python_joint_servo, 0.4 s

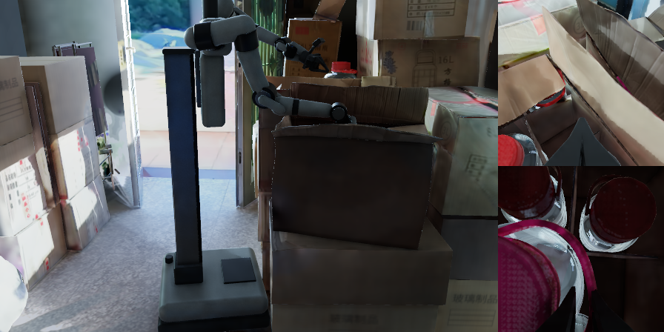R joints -8 -14 22 -79 -15 55 3, 599 -276 790, 47 -21 -86, -32 -94 5, 12. L joints -53 71 -64 -117 66 4 -6, 540 115 1104, 65 -64 -41, -70 -71 0, 0. Torso joints 709. Base. Camera -63 -1779 1370, 13 93 -34, 99 -13 0
right.servo_j([-0.141, -0.240, 0.379, -1.371, -0.260, 0.965, 0.046])
right.gripper.move(0.012)
left.servo_j([-0.928, 1.231, -1.120, -2.046, 1.148, 0.072, -0.103])
left.gripper.move(0.000)
torso.move(0.709)
base.move(0.000, 0.000, 0.000)

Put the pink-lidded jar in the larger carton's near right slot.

right.servo_j([-0.161, -0.239, 0.385, -1.422, -0.234, 0.984, 0.000])
right.gripper.move(0.027)
